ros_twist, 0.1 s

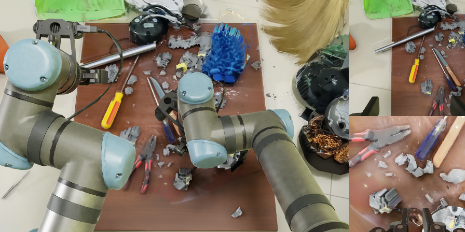R 357 9 106, 0 0 -100, 82 -57 0, 21. L 375 264 421, 47 1 -89, 0 -100 -1, 87. Camera -112 39 1263, 43 2 -90, 4 -100 0

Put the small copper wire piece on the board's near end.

right_twist: {linear: {x: -0.241, y: 0.053, z: -0.084}, angular: {x: 0.00, y: 0.00, z: -0.86}}
right_gripper: {position: 0.000}
left_twist: {linear: {x: 0.000, y: 0.000, z: 0.000}, angular: {x: 0.00, y: 0.00, z: 0.00}}
left_gripper: {position: 0.087}
